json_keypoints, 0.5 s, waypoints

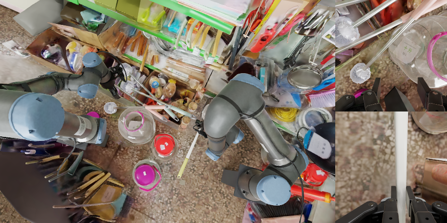R 253 -183 196, -10 19 -98, 14 97 18, 14. L 267 352 419, -13 -17 -98, -68 -70 21, 52. Camera -11 -34 1509, 23 7 -97, 28 -96 0
{"right": {"points": [264.8, -206.3, 313.4, 250.3, -199.5, 193.3, 255.0, -166.5, 199.4]}, "left": {"points": [282.0, 372.6, 536.1, 242.3, 326.7, 426.4, 291.6, 377.1, 411.2]}}

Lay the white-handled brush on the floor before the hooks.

{"right": {"points": [258.9, -207.1, 175.2, 245.0, -194.2, 56.2, 247.8, -174.7, 59.7]}, "left": {"points": [269.4, 318.2, 556.1, 232.7, 279.1, 442.8, 284.4, 328.5, 432.1]}}
